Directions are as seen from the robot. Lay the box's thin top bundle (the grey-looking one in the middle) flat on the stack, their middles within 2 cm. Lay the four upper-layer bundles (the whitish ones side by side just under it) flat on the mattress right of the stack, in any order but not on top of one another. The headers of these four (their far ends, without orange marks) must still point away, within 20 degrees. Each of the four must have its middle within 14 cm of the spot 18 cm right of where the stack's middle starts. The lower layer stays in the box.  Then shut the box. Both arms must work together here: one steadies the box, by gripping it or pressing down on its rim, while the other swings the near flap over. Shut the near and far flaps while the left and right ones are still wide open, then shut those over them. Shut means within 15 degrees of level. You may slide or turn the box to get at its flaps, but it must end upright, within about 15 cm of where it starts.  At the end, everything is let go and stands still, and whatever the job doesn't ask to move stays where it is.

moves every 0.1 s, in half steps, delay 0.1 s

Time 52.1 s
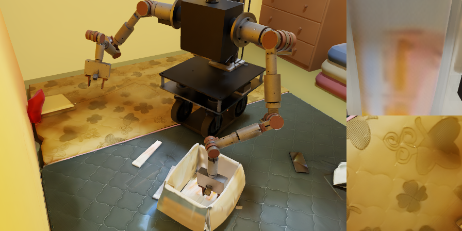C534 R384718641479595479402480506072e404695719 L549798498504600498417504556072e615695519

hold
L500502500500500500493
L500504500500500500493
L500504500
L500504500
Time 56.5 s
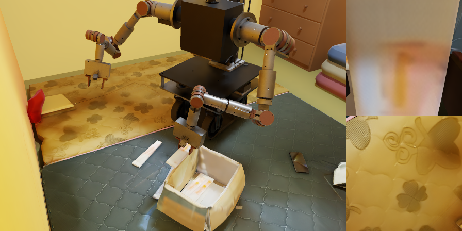C534 R384718641479595479402480506072e404695719 L514737521485598510419482556051e600685512

hold
hold
L494508505e496502504
L478530520504498502500e488510514
L455558540508494503500e479520527
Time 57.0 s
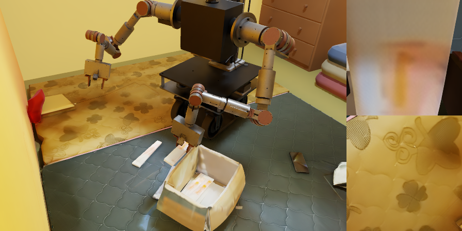C534 R384718641479595479402480506072e404695719 L511738523484598511419480556051e597686514

L440586559510492505500e469528541
L431606576510492508500e463534555
L430620593510492508500e458536564
L431626605510492508500e455536573
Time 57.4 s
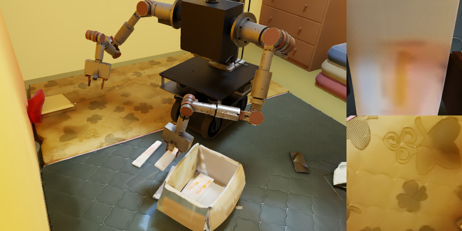C534 R384718641479595479402480506072e404695719 L496760537477596516417472549051e590692524

L434626615508496509500e453532580
L443620622507498510500e455528581
L452606623504500510500e457524581
L463590617504502510500e463518579
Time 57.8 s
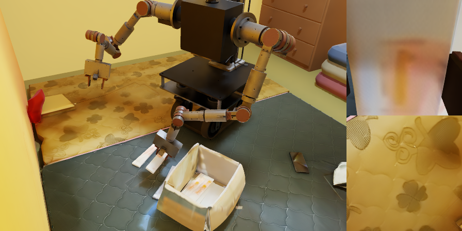C534 R384718641479595479402480506072e404695719 L484782558470593519418464545051e582697538

L470572607504504510500e469514571
L478556589502504509500e474508558
L485538570502502509500e481504544
L492520542e490502525
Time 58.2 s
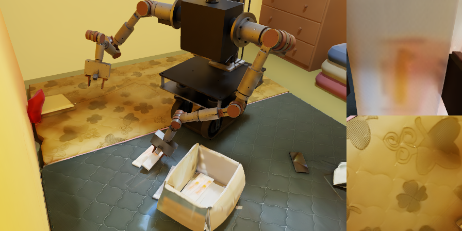C534 R384718641479595479402480506072e404695719 L478797578463590522422457546051e576700551

L498508515e495500512
hold
hold
hold
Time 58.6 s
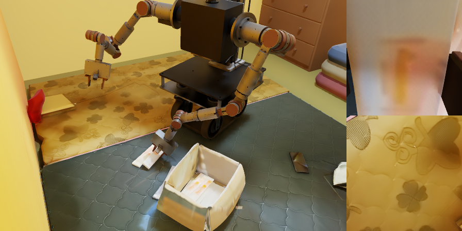C534 R384718641479595479402480506072e404695719 L478799583463590522422456546051e575701554

hold
L500502500
L500504500
L500504500
L500504500e506510522
L500504500e507510526
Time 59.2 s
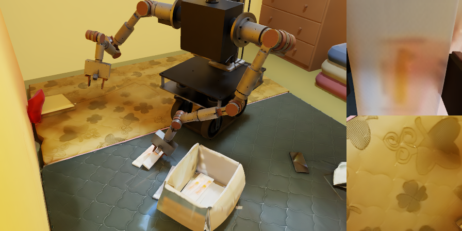C534 R384718641479595479402480506072e404695719 L477800582462590522423456546051e575701555

L500504503
L501506501
L501506501
L500506500
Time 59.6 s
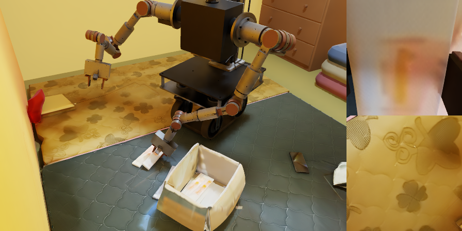C534 R384718641479595479402480506072e404695719 L478800582462590522423456546051e575702558

L500506500500502500500
L500500500
L500500500
hold
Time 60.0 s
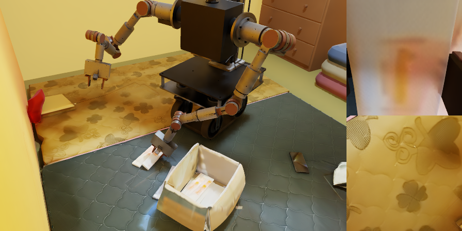C534 R384718641479595479402480506072e404695719 L477801582462590522423456546051e574701558

hold
L500500500500500500514
L500500500500500500509
hold
hold
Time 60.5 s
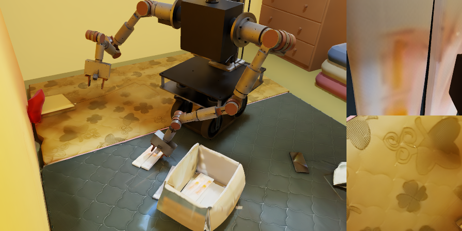C534 R384718641479595479402480506072e404695719 L477801583462590523423456547061e575702558

hold
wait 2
L506472497
L512446495
L506466495
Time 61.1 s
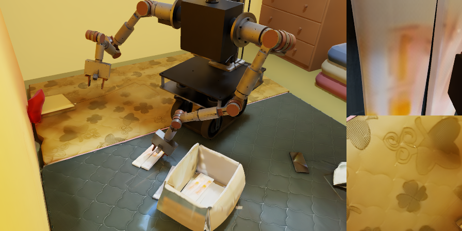C534 R384718641479595479402480506072e404695719 L478797582463590523423457546061e576702557

L500492497
hold
hold
hold
L521464478497500494511
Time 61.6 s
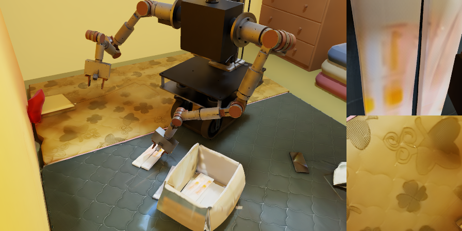C534 R384718641479595479402480506072e404695719 L478794582462590523423456546061e579703554

L539428457492502488511
L544416447489502488500
L541414447492502488500e526500469
L541416447492502488500e520500477
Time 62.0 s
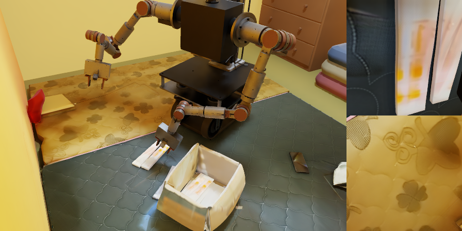C534 R384718641479595479402480506072e404695719 L488781574471594518420466549071e584703546

L541414450492500488500
L544416447491502487500
L541416447491502490500
L543420443491502490500
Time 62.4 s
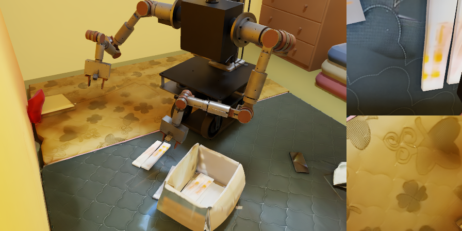C534 R384718641479595479402480506072e404695719 L498763563481597512418478553071e587701539

L547424439492502488500e506484465
L552428435493502490500e513484464
L554432435495502491500
L556438431493502493500
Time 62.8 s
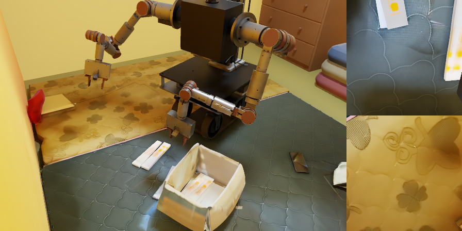C534 R384718641479595479402480506072e404695719 L509747550490599507417488555071e589697531

L558442429495500494500
L559442428493500493500
L559442428493502493500
L559442428495502494500
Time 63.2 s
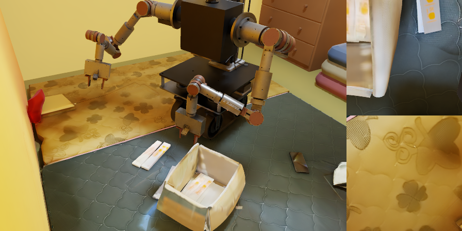C534 R384718641479595479402480506072e404695719 L521735536496600503417495556071e594691520

L561442427495500491500
L559442428495500491500
L559442428493500493500
L535466458
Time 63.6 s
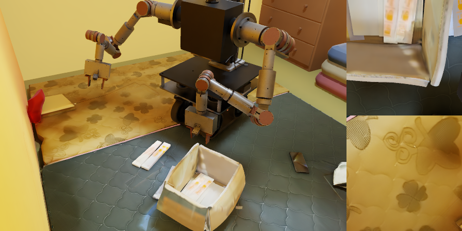C534 R384718641479595479402480506072e404695719 L535722521503600499418503557071e600685511

L506490489e509486486
Le505492493
hold
L496510498e504502502
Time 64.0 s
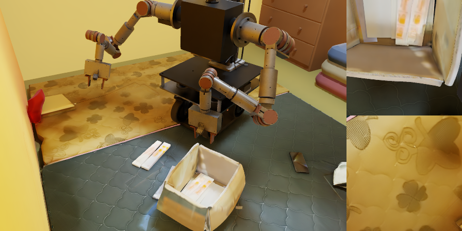C534 R384718641479595479402480506072e404695719 L537719517503600498418504557071e602682508

L486538496504498502500e507510507
L476574492507496502500e512518513
L477610486508496500500e515526519
L481636479506496500500e517532525
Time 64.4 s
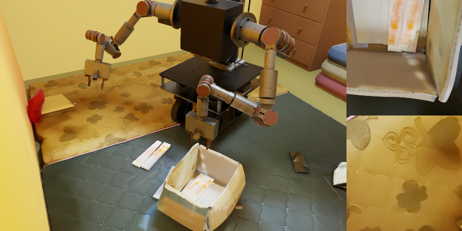C534 R384718641479595479402480506072e404695719 L532730515501600501417500555071e604684510

L492656473e520534528
L507666469e520534531
L527666467497500497500e521534529
L540654470495502497500e521530529
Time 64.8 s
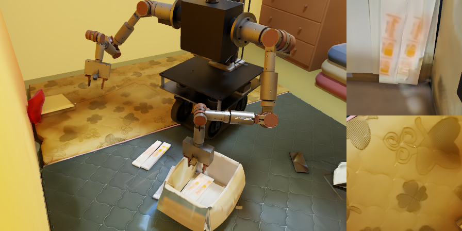C534 R384718641479595479402480506072e404695719 L531763509500600502416499554071e607691515

L547632474493504495500e520524525
L542598484495504497500e515518519
L529558490e509510510
L513522496e503504503
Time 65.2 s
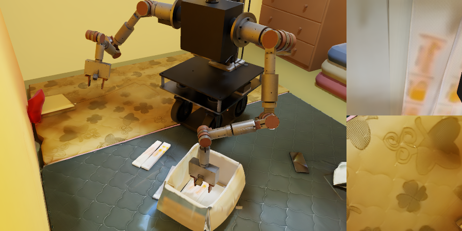C534 R384718641479595479402480506072e404695719 L539788504502600498417503556071e611696520

L501504499
hold
hold
hold
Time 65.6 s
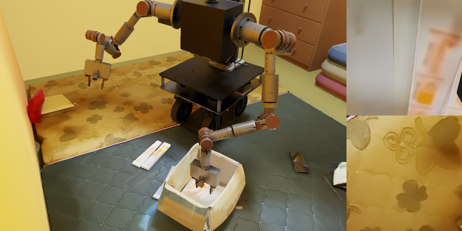C534 R384718641479595479402480506072e404695719 L540790504503600498417503556071e611696521

hold
L497518500e491502505
L497554500e476508516
L497560503e473510521
L500530503e484506512
L500506503
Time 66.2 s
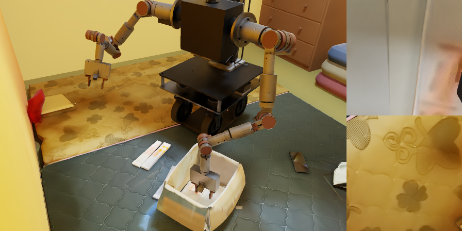C534 R384718641479595479402480506072e404695719 L540799504503600498417504556071e608698523

hold
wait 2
L500502500500502500500
L499504499
L499504499
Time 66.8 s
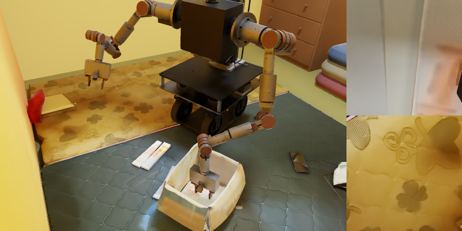C534 R384718641479595479402480506072e404695719 L540799504503600498418503557071e608698523

L500506500
L499506501
L500500500
L500500500
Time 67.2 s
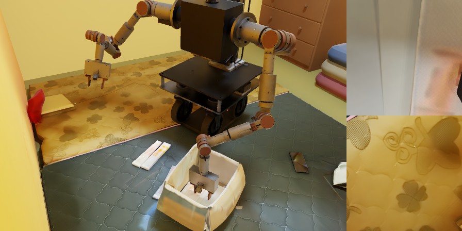C534 R384718641479595479402480506072e404695719 L539799504502600498418503557071e607698523

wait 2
L504502504
L508506509
L514506501
L520504490
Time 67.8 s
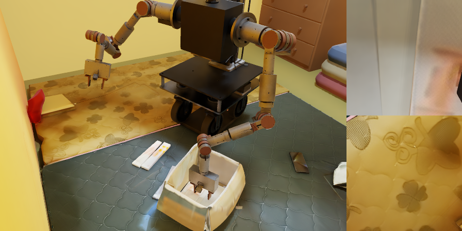C534 R384718641479595479402480506072e404695719 L539799504501600497418502557071e608698524

L523502487
L525502486
L525502486
L525502486
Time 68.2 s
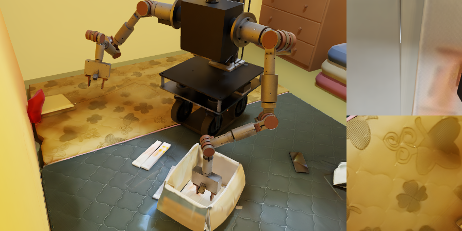C534 R384718641479595479402480506072e404695719 L542799502501600498418502557072e611698522

L525502483
L524502484
L513490488
L503478492
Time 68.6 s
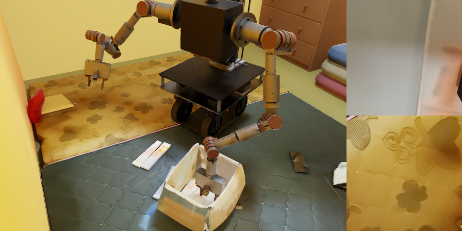C534 R384718641479595479402480506072e404695719 L548799498502600498418503557072e615697521

L480470507501504501500
L459466523503510503500
L453466529503512503500
L452466530503512506500
